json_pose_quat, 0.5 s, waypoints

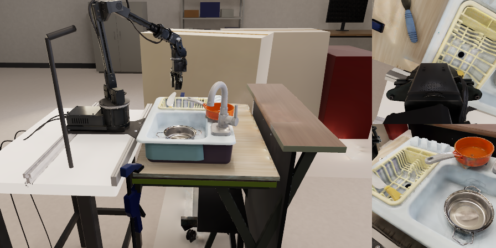R 197 147 138, -1 -1 -100, 38 -92 1, 32. Camera 261 -900 421, -2 92 -39, 100 2 -1
{"arm": {"position": [0.197, 0.147, 0.138], "rotation": [0.006, 0.981, 0.195, -0.005], "gripper": 0.032}}

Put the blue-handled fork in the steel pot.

{"arm": {"position": [0.225, 0.208, 0.128], "rotation": [0.004, 0.971, 0.238, -0.001], "gripper": 0.042}}
